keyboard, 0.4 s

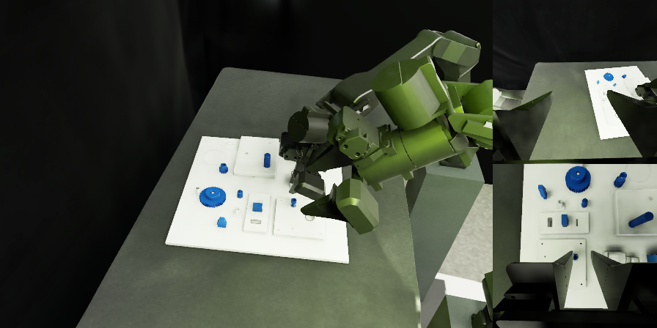R 109 624 666, -42 91 6, 12 0 99, 29. L 97 406 429, -76 63 16, 21 -1 98, 86. Camera 693, 0 65 76, 100 0 0

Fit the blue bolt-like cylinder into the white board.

R> a5 r1 w9
